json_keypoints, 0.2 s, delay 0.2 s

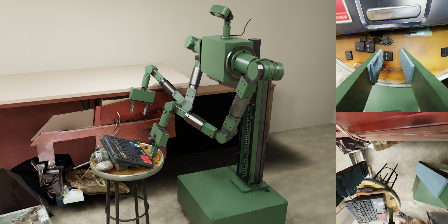R 394 -398 128, 28 1 -96, -96 -3 -28, 86. L 418 -6 19, 34 -2 -94, -1 -100 1, 31. Camera 938 1681 909, -32 -88 -34, -94 34 0
{"right": {"points": [360.4, -398.6, 243.0, 444.6, -396.0, 142.4, 342.8, -399.5, 113.0]}, "left": {"points": [378.2, -4.6, 132.1, 418.1, -32.2, 19.4, 418.7, 19.2, 18.7]}}

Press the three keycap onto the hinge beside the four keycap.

{"right": {"points": [360.4, -398.6, 242.9, 444.5, -395.9, 142.3, 342.7, -399.5, 112.9]}, "left": {"points": [379.4, 0.0, 126.8, 418.0, -27.4, 13.6, 420.5, 23.4, 13.6]}}
